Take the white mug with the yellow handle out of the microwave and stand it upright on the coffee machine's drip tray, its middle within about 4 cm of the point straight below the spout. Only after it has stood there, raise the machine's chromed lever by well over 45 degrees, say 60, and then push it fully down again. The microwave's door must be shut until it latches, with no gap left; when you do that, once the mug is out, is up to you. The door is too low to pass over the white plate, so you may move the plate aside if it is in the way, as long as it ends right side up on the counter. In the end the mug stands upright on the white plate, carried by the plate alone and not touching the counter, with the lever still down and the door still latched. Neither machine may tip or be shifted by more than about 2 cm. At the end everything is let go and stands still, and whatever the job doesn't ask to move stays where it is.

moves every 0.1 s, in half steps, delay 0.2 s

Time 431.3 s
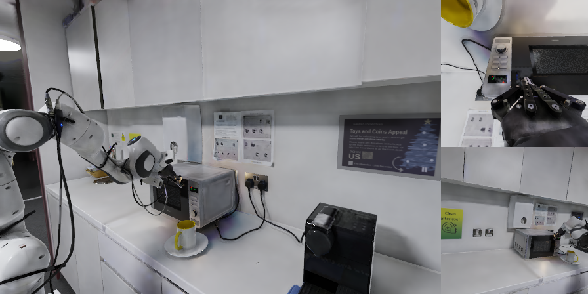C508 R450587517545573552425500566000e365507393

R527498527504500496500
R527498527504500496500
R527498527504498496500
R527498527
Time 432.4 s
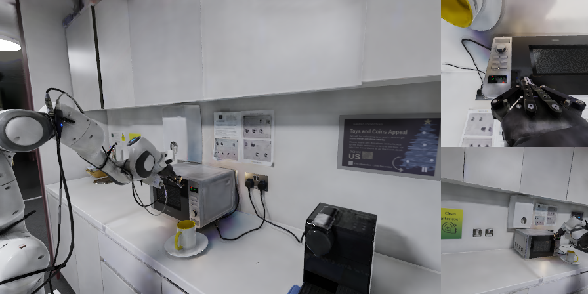C508 R450587517545573552425500566000e365507393

R443456444472498521520
R425450435470496524533
R419448433471494523523
R435462446479494520520
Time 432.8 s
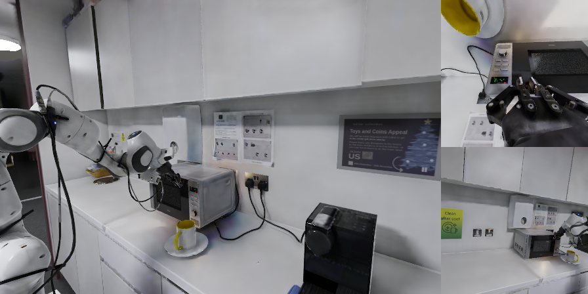C508 R446585513541579545426500567029e362507388

R451476460483494515510
R471490479489494510506
R484500495492494506500
R493504504496494504500
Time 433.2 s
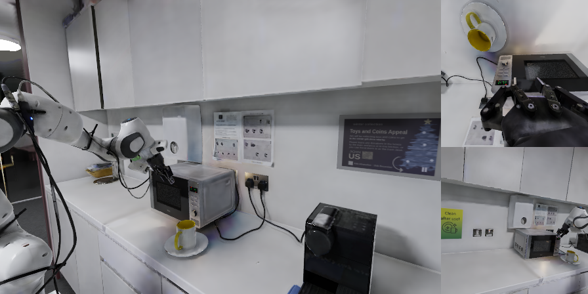C508 R437578505534586537426500567052e357507379

R495504507496494504500
R495504507497494504500
R495504507497494504500
R497502508497496504500
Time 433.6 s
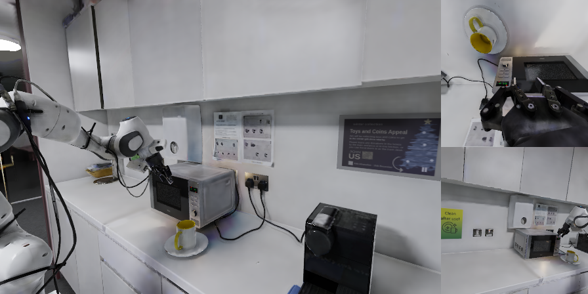C508 R436578503533587536426500567053e357507378

R501500506
R504500507
R505500506
R504502504
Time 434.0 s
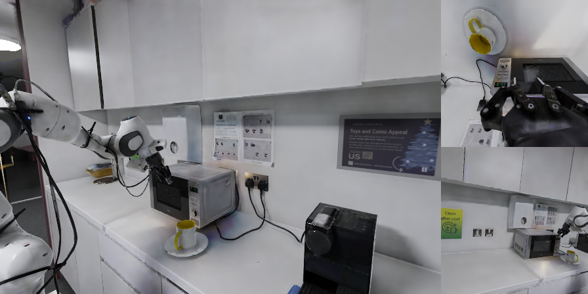C508 R435578503531588536425500566053e357507378

R504502503
hold
hold
hold
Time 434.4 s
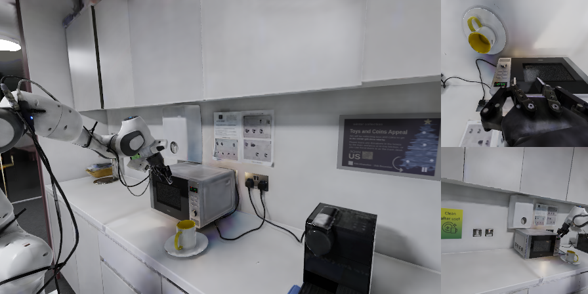C508 R436578504531588535424500565053e357507379

hold
hold
hold
hold
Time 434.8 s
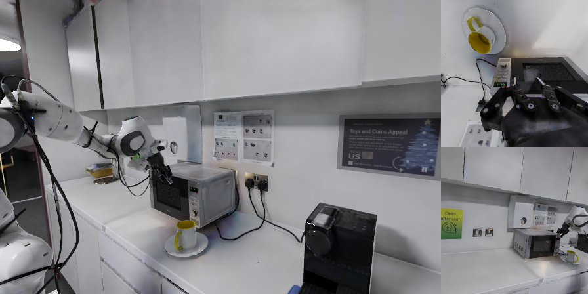C508 R436578504531588535424500566053e358507379

hold
hold
hold
hold
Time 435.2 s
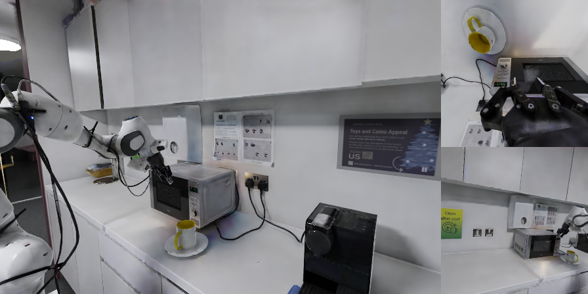C508 R436578504531588535424500566053e358507379

hold
hold
hold
hold
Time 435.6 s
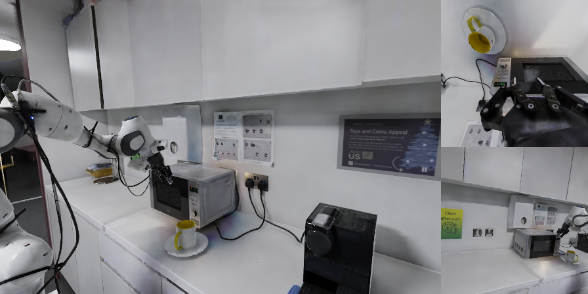C508 R436578504531588535424500566053e358507379

done
